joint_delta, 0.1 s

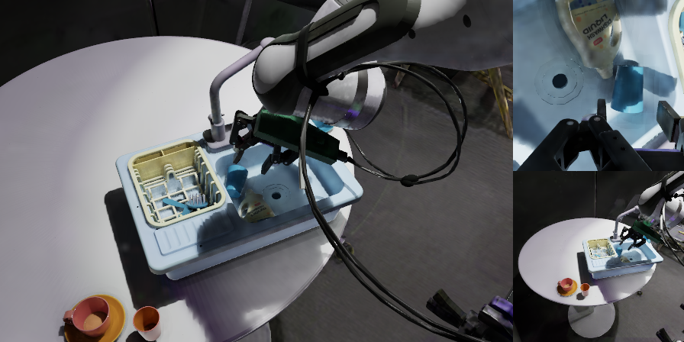R joints -11 27 6 -116 37 154 16, 662 -23 108, 31 29 -91, 73 54 42, 50. Camera 262 414 772, 43 -49 -76, -75 -66 0

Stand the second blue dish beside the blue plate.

R507519505507502530497501
